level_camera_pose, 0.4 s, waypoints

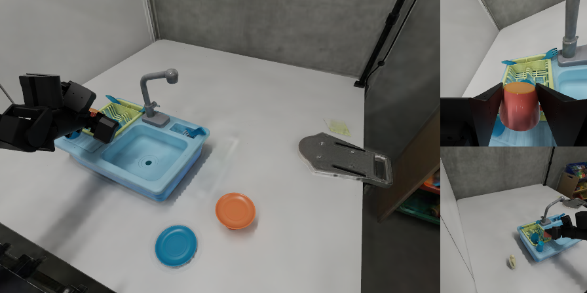R -344 393 520, 1 45 89, 88 42 -22, 45. Camera 576, 1 71 71, 100 -1 0
R414598380501545589588542478045

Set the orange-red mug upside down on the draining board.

R412603376495529595597524498040
